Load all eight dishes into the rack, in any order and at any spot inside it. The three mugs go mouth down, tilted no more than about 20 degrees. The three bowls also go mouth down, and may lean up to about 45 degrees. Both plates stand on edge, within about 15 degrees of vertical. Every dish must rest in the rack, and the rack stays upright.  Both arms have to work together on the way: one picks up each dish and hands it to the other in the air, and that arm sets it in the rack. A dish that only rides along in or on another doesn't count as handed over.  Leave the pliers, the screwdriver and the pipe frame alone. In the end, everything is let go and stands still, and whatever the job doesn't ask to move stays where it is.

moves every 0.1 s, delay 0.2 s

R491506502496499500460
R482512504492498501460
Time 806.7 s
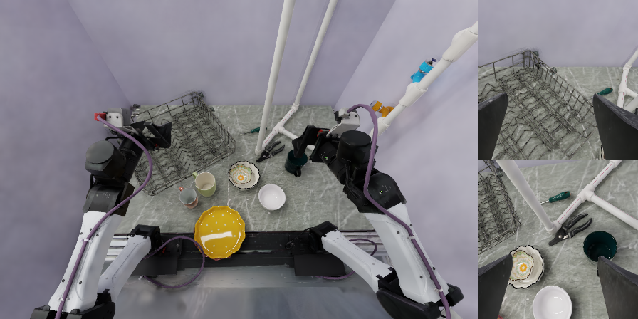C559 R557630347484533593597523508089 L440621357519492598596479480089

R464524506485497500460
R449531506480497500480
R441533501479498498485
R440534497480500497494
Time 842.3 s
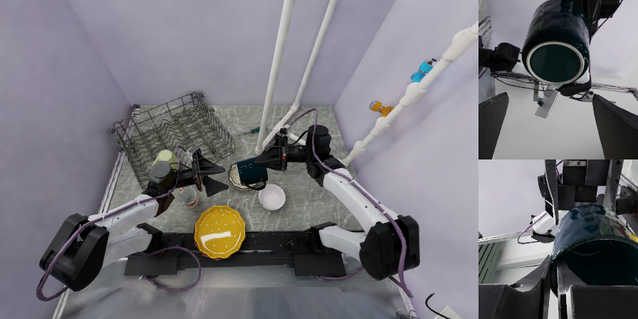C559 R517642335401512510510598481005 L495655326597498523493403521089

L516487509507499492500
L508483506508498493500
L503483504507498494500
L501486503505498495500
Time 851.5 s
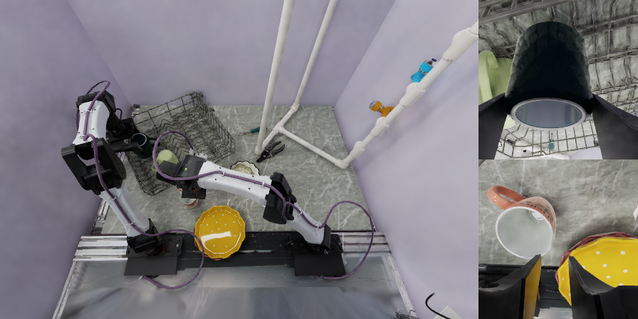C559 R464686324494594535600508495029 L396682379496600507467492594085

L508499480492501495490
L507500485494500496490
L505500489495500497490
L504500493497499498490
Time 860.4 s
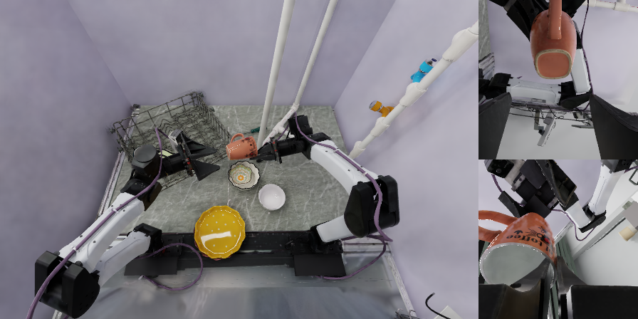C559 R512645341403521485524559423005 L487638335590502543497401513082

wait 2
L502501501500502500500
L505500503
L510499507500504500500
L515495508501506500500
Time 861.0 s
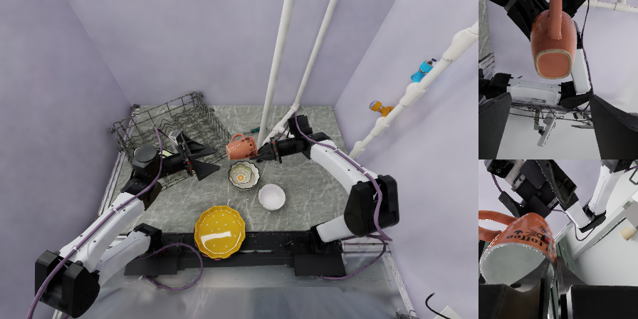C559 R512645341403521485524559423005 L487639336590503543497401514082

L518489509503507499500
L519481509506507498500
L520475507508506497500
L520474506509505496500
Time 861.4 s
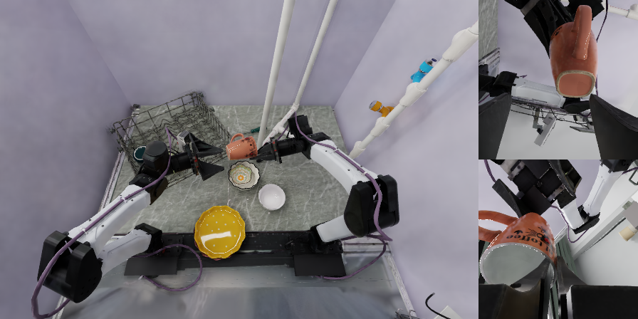C559 R512645341403521485524559423005 L492645339592509539501402522082

L521476506509503497500
R498500499 L522479507508502497500
R497500497 L523480507507501497500
R494500494 L526481506507502497500
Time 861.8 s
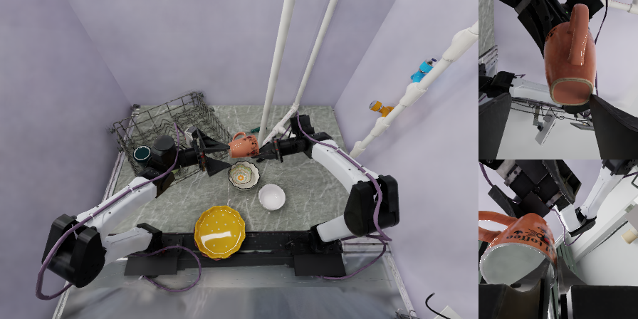C559 R514645343403521489522559422005 L496643342593508537500402520082

R495499494500497501496 L524483507506501498500
R498498497 L518485511505499498500
R500498499 L513486511505498498500
R500497499 L510486509505498498500
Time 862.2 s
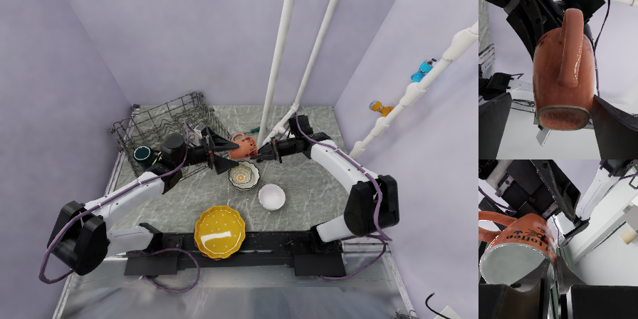C559 R513646341403523487524559423005 L504642342594506533500402518082

R500497499 L506487507504498499500
R501497499 L504487506504498499500
R501498498 L504488506504498499500
R501498498 L503489505504499499500
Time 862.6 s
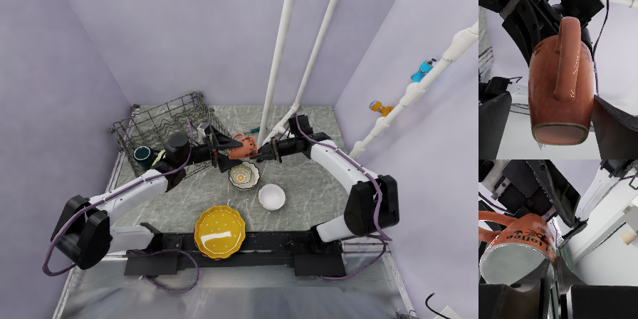C559 R513646342403523487524559423005 L506642343594505534500401517082

R501498498 L502489504503499499500
R501499498 L502489504503499499500
L502490503503499499500
L501492502
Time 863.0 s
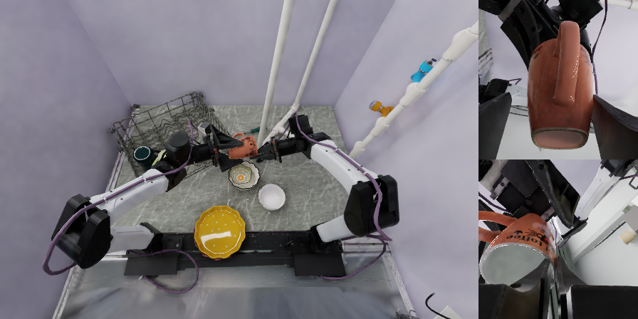C559 R513645341403521486524560423005 L507641344594505535499401516082

R500503501 L500495500
R500503501 L500497499
R500503501
R500503501
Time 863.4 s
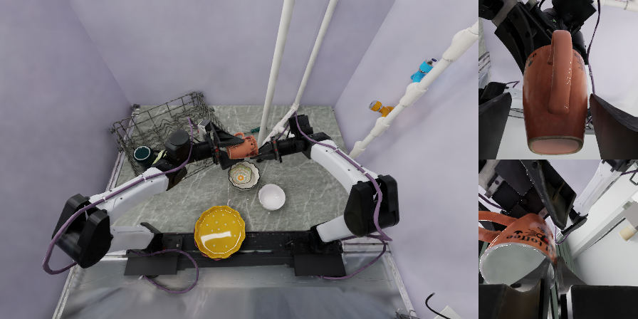C559 R513645341403520485524560423005 L507639344593504535498401515082

R500503501
R500503501 L500499499501501500460
R500503501 L500499499500501500460
R500503501 L500499499500501500460
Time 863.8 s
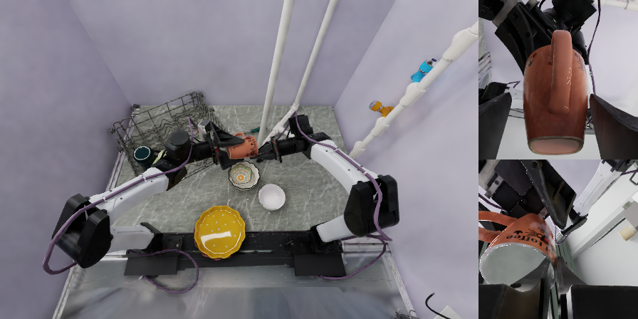C559 R513645341403520486524560423005 L507639345593504536498401514072

L499502499499501500460
L499502499499501500460
L500502499499501500460
L500502499
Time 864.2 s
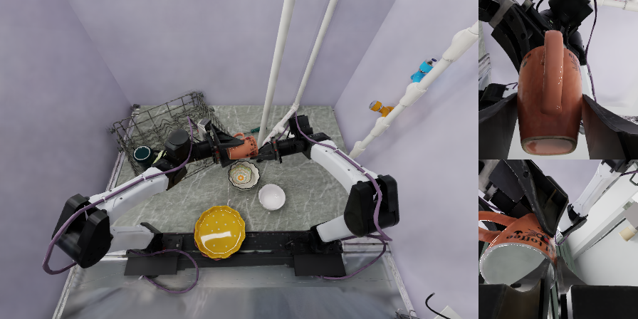C559 R513645341403520486524559423005 L507638345593503536498401513064

L499502499
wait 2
L500502499
L500502498
L500501498
L500502498
L500502498
L500501498
L500501498
L500501498
L501501498
R500501501500500499524 L500501498
R500501501500500499524 L500501498
R500500501501500499521
L499498504502497500490
L499496506503496499490
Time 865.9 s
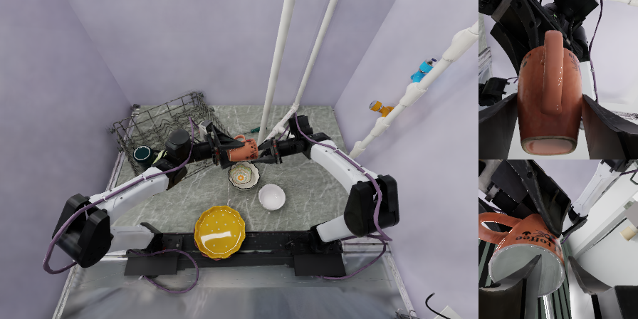C559 R513646341403521485524558422028 L507640343595505531500401516064

R499499502 L499496507503495499490
R500499501 L499496506503496499490
R504500502 L499496506503496499490
R509500502 L499495504503497499490
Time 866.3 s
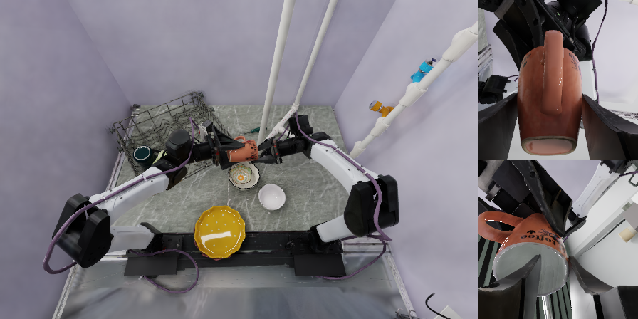C559 R513645341403521486524559423028 L507640343594505532500401516064

R516498503 L492497504503498500490
R523497503 L485499503503498500490
R522500500498499497500 L473504511503495504490
R518503494497498494500 L464506518505492507490
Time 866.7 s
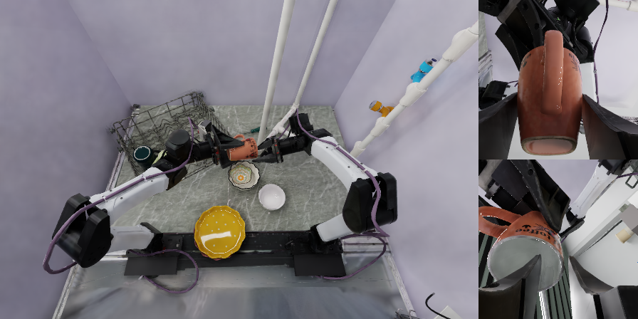C559 R515645342404523486525560424028 L507640345593505535500401516064

R509510487497496489500 L460507531506489514490
R503516484497495484500 L460511540506486519490
R498522486498496479493 L458515546504485525490
R495527487499496475493 L456515552504484529490
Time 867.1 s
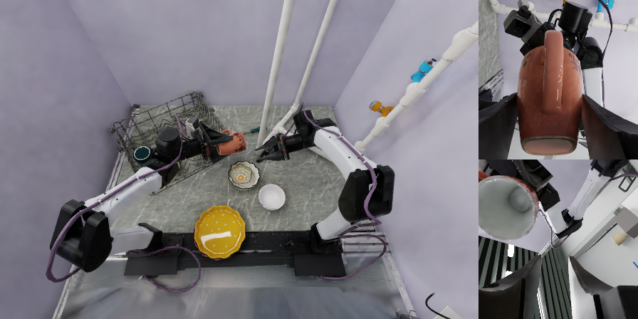C559 R519646342406531484531558425028 L494644355586512549507401513064

R493531488500497472495 L448521550502484533490
R493532490501498470500 L442528544499484536490
R496534495502501469500 L436532535495487538490
R498536498503503469500 L433532530493489538490
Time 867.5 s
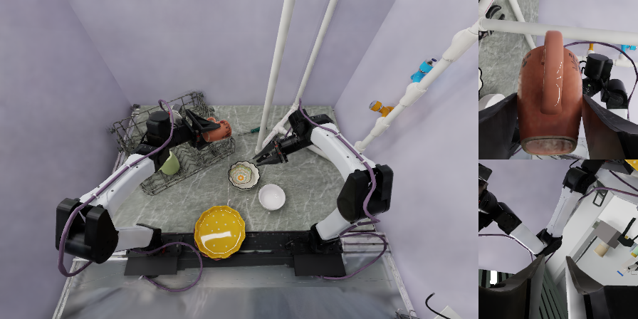C559 R517652339415549481546553429022 L482647370573527563527404510064

R501540502505505470500 L433532528490493538490
R502543506506506471500 L432535526489495537490
R503548511509508472500 L433538525486498536490
R504552513511509473500 L433541524484500535490
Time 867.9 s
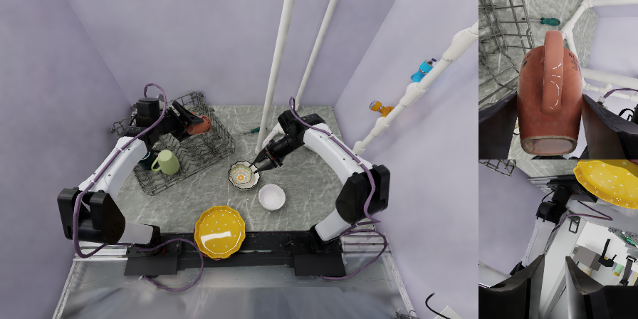C559 R516661338432571482561541432022 L462655383549551571556419520064

R505558514512510474500 L432541520482502534490
R506559516513511475500 L431541516481504533490
R506555519516512477500 L428541507478507531490
R507551521517512478500 L427539501477508530490
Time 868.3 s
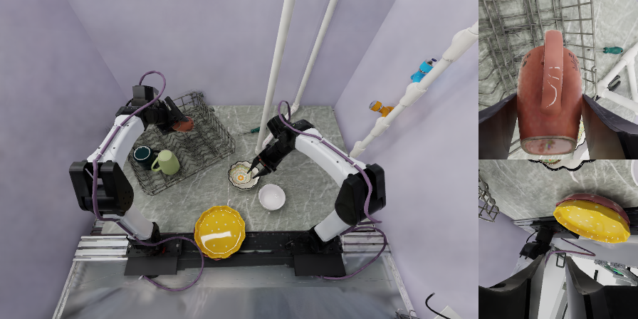C559 R516675339452587492568531433022 L442667395525573564577445532064

R507544522517512481500 L429537493475510527490
R507537521517512484500 L433535486475510524490
R506529519514511488500 L449526481477510518490
R506523515511510491500 L462518479480509514490
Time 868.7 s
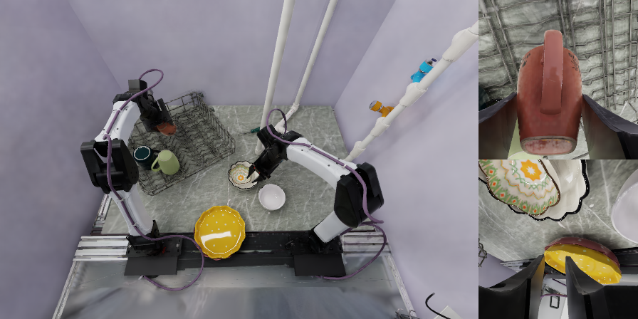C559 R517688342470595506570527434022 L420680401505587549590475535064

R504514512508508495500 L479506479486507508490
R504511508505506496500 L491498482490505504490
R504509504503505498500 L497495484493503501490
R503508502502504498500 L499494487494502500490
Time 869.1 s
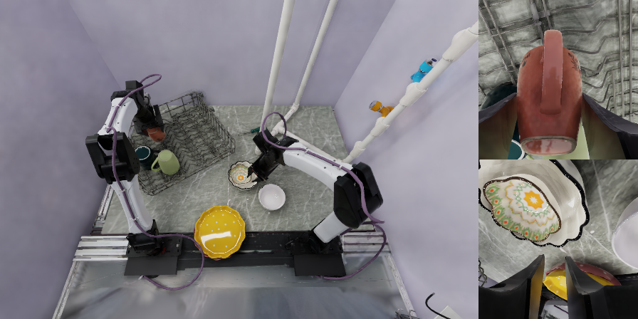C559 R518693345478596517568528433022 L408688399495593536595493531064

R503508501501504498500 L499494489495502500490
R503508500501504498500 L499494489495501500490
R503506500501503499500 L499496490496501500490
R502504500 L500500490496500499490
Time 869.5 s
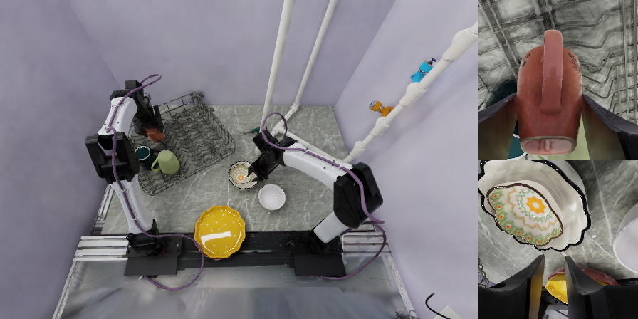C559 R518694346479596519568528432022 L408686398495594535595494530064

L500502491496500499490
R499498502 L500501494
R499498501 L500501497
R500498500
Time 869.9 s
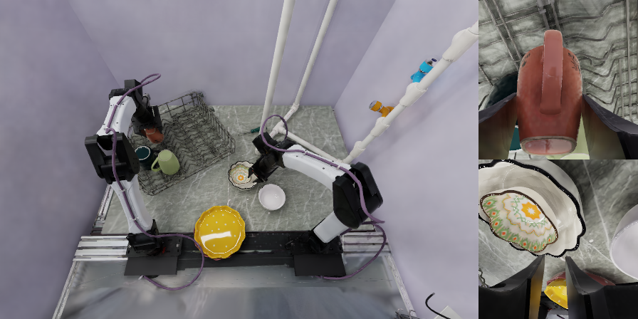C559 R519696346481596519567527431022 L408686396495595532595495530064

R500498499
R500498499 L500500502
R500498499 L500500502
R500498499
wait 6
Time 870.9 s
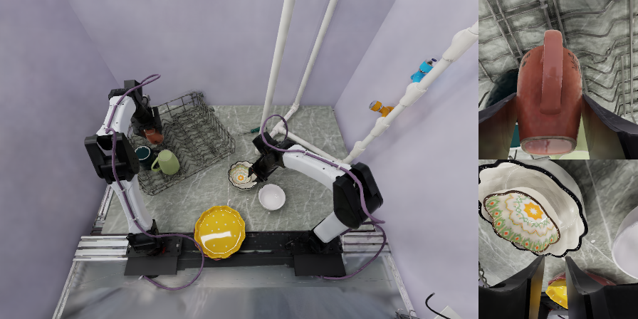C559 R518695346480596520566528431022 L408686395495595531595495530064

hold
hold
hold
hold
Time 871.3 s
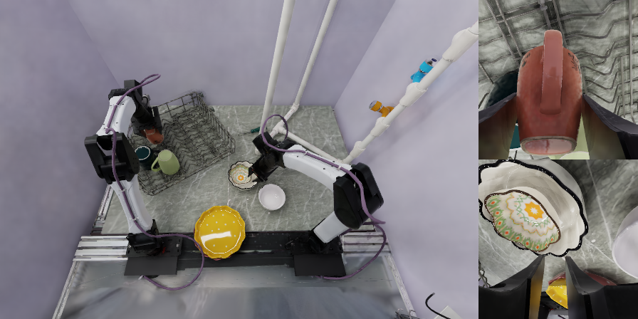C559 R518695346480596520566529431022 L408686396495595531595495530064

hold
R498506499 L501505501498500500490
R496512498499500500500 L501511502496500499490
R493521499498501500500 L501520503493500499490
R490530500 L502527503491500498490
R489533504 L503527499490500498490
R490535506 L504523497490500498490
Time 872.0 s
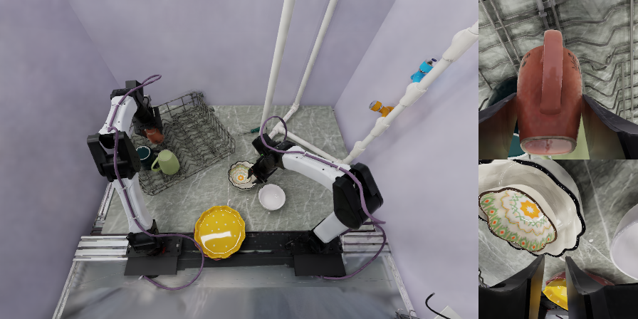C559 R518697345480596519567528431022 L407690398495595530595495530064

R492527508 L504514495492500499490
R493520509 L504506495494499499490
R494514507 L505501494495500499490
R496511505 L505499494496500499490
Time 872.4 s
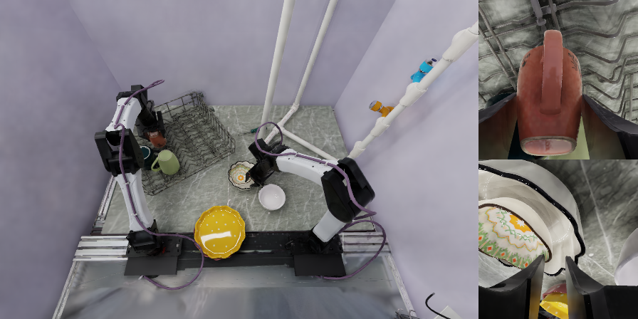C559 R516704345481597518567526431022 L407698399497597523595496530064

R498510503 L505499493496500499490
R499511502 L505500492496500499490
R499511501 L505500492496500499490
R499511501 L505500493497500499490
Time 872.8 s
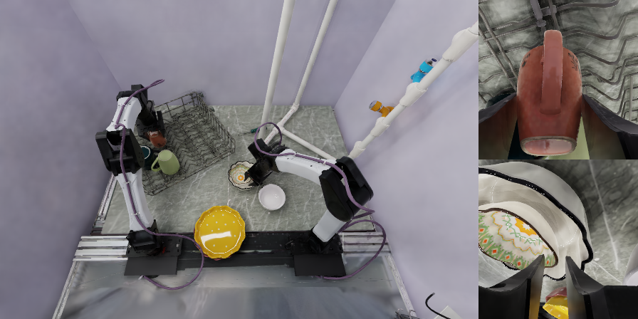C559 R515705346480596519567528431022 L407698399497597522595496530064

R500509501 L505500494497500499490
R499505501 L503500496
L502500498
hold
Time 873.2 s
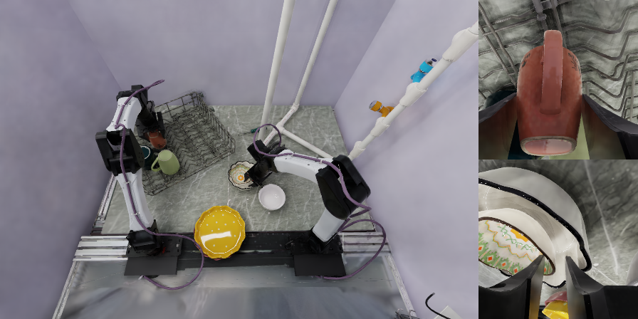C559 R515708346480596518566527430022 L407698398497598520595497530064

hold
hold
hold
R501500499500500499479 L501501501500499500514
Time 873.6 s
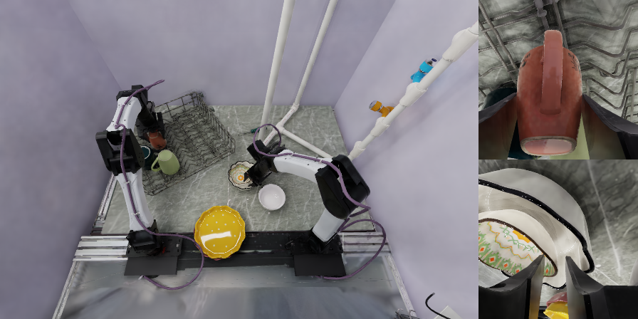C559 R515708347480596519566527430022 L407698397497598519595497530064

R501500499500500499479 L501500501500499500514
R501500500500500499487 L501500501500499500513
R502501498499499499493
R502501499499499499493 L501503498
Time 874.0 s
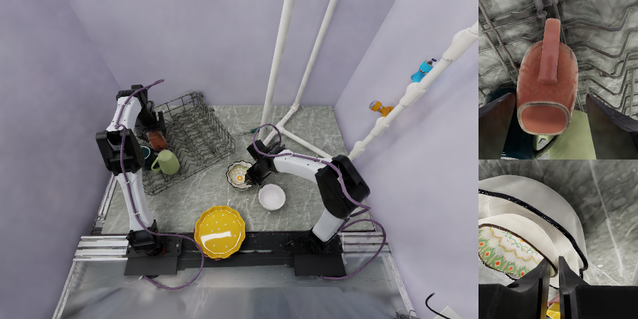C559 R514707347480596519565528429008 L407697398497598519595497531076

R502501499499499499493 L501504497
R502500499 L501504498
R502497499 L501496496
R503493500 L501489495
R505483501499501501493 L501473492501501500500
R506473504499502503493 L501457492503501501500
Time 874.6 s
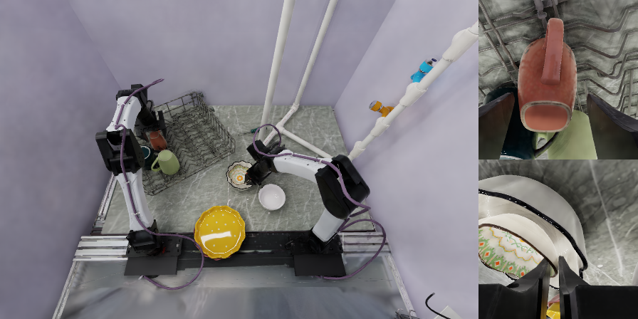C559 R514707347480596519565528429008 L407697398497598519595497532077

R511464508498504507493 L505443490509501500500
R514454513499506512493 L508430488514501499500
R517445520500508518493 L520425485522503496500
R516441522502509522493 L530427483527504492500
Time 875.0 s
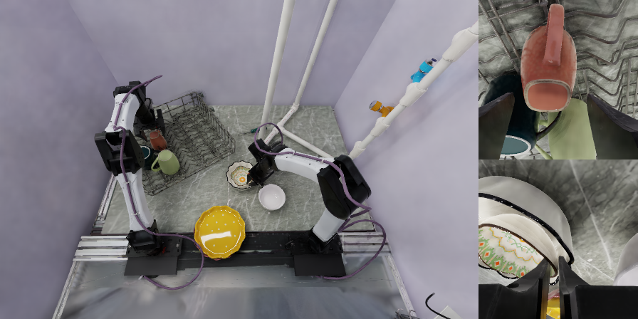C559 R519705346482597514563522426008 L408688396497598521595496531077

R511441519501508526493 L543441483530507485500
R507443515501507528493 L552452490533509481500
R497444511500504530493 L558463491533512478493
R489444508500503532493 L561467488534514477493
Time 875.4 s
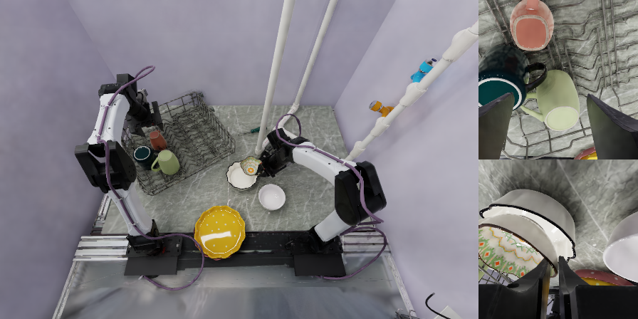C559 R526695351471594515551528419008 L416672387505592538595484527077

R477443504499500533493 L561468483535517476494
R469441502498499534493 L560466478536518476500
R463438499496498535493 L559467480537519478500
R461435499494498536493 L559469484537519480500
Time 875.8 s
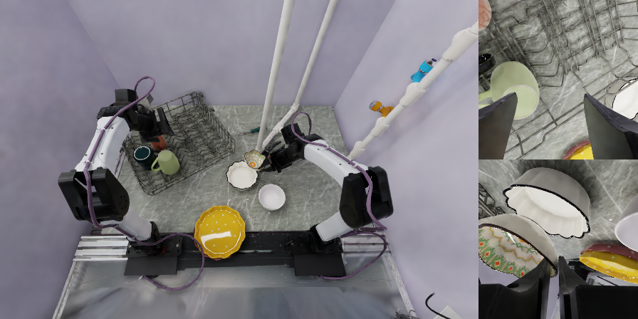C559 R526687352452587512539533414008 L432668377528578556591459511070

R462433498493497536493 L560471493536518482500
R462433497492496536493 L559472499535517483500
R466433496490495535493 L559468502535515482500
R468433494489494535493 L558464500536513481500
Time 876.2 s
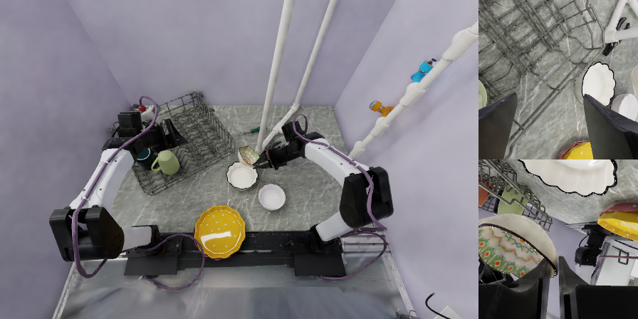C559 R518675350430571503530533410008 L451665369552552568580443482070

R471433491487491534493 L556458491536513480500
R474433489487490534493 L553452483536513478500
R479434489487489532493 L548448472535514477500
R483436488488489531493 L544447463534514475500
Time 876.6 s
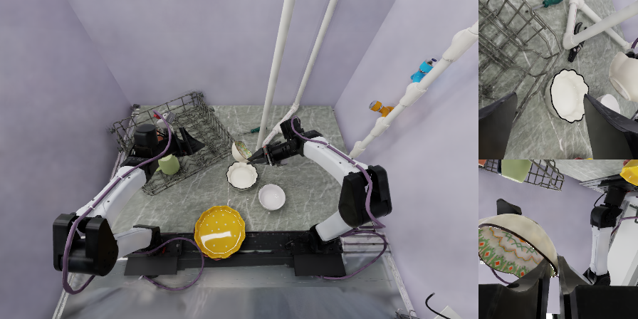C559 R510664348415553493525527407008 L469663365567527569566437460070

R488441489490489527493 L536448455532515476500
R491446490492490525493 L530449450530515476500
R494454493495491520493 L519453456526512479500
R497461495498493517493 L512458462522509483500
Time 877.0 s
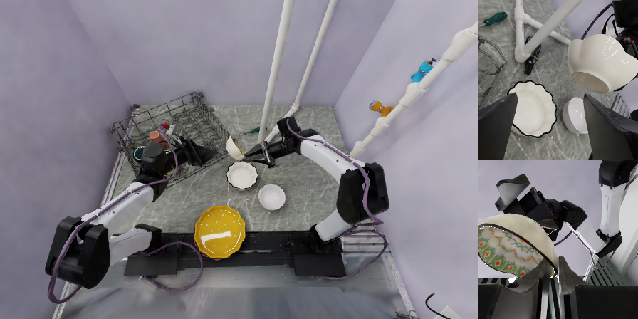C559 R507656345409537483525520405008 L480657355578502562549436441070

R498467496500494513493 L504467475517505488500
R499471496501495512493 L500474484513503492500
R499472497502495511493 L498482490510501495500
R499473497502495510493 L498489492507501496500
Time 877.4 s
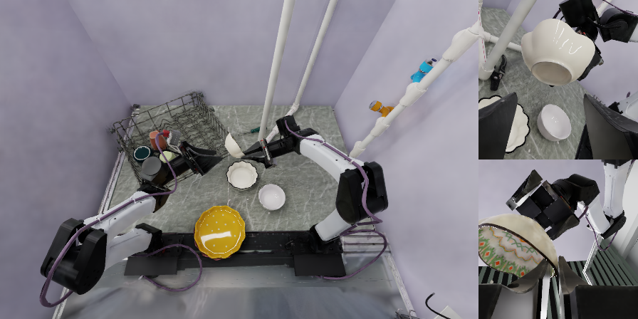C559 R506652345407530479526517405008 L485649347582482554534439428070

R499474497502496510493 L498492493506500497500
R499477496502496509493 L498493493506500498500
R500484495501496507493 L498494495505500499500
R501488495501497505493 L499493496504500499500
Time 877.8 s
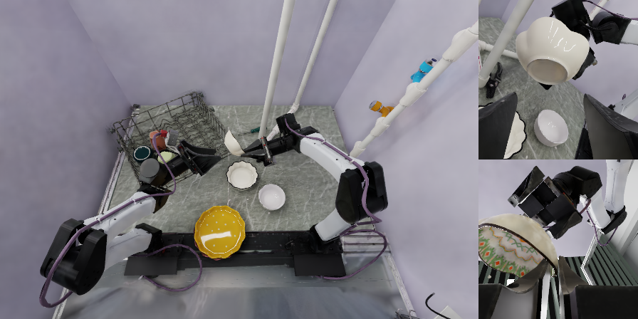C559 R505649345406527479527519406008 L485646346582478553532441426070

R501491497501498504493 L500496498
R501495498
L500502500
L500503501
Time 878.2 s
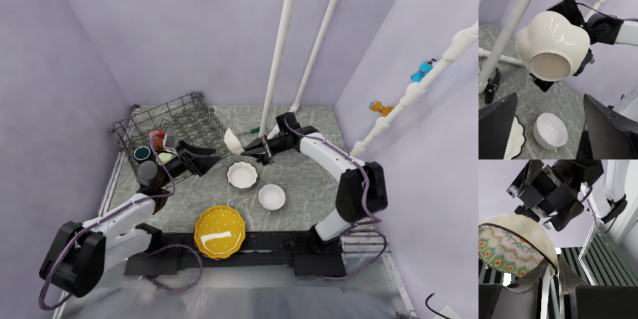C559 R505646344405521476528520406008 L485644344582475552531443424070

L500503501
L500503501
L500502501
L500502501
L500502501
L500502501
L500502501
L500502501
R500502500
